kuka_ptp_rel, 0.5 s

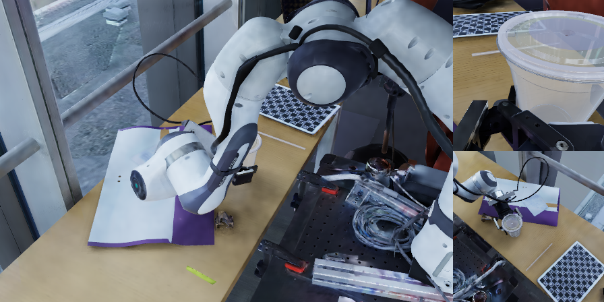R joints 20 57 -7 -94 -48 95 -27, 517 -89 44, -31 -89 -34, -94 33 0, 81. Camera 118 752 826, 37 -69 -63, -88 -48 0

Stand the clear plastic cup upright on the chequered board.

PTP_REL {A1 0.07, A2 -2.64, A3 0.01, A4 -1.82, A5 -0.24, A6 -0.60, A7 -0.57}
GRIP(81.5)
